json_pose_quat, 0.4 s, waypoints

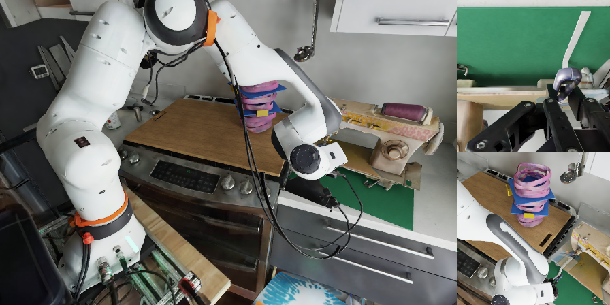R 613 -310 93, 76 12 -64, -15 99 0, 20. Camera -78 -518 646, 59 56 -59, 68 -73 -2
{"arm": {"position": [0.613, -0.310, 0.093], "rotation": [0.421, -0.069, 0.904, 0.033], "gripper": 0.020}}

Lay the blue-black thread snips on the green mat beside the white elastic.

{"arm": {"position": [0.622, -0.312, 0.053], "rotation": [0.420, -0.069, 0.904, 0.033], "gripper": 0.000}}
